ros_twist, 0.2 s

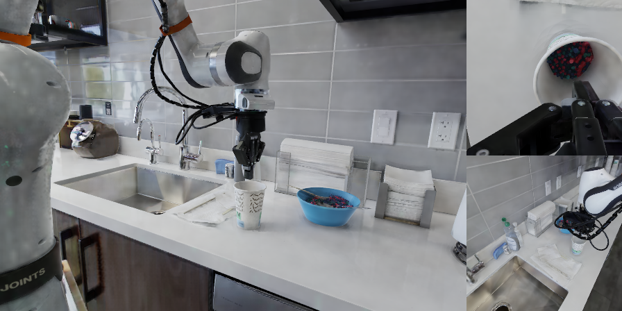R 502 91 146, -1 0 -100, 95 30 -1, 2. Camera 11 -433 346, 63 75 -21, 77 -64 3

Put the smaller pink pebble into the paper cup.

twist: {linear: {x: -0.001, y: 0.000, z: -0.079}, angular: {x: 0.00, y: 0.00, z: 0.00}}
gripper: {position: 0.000}
